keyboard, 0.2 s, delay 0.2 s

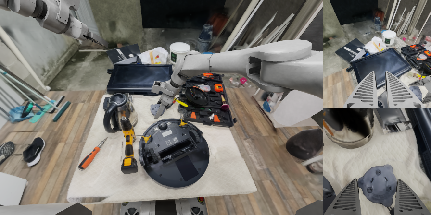R -19 633 525, -37 93 5, 12 -1 99, 106. L -271 264 621, 33 68 66, 89 0 -45, 27. Base. Head 0 50. Camera 650, 1 76 65, 100 -1 0

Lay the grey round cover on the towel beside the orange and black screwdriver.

R> d1 r19 s3 x20
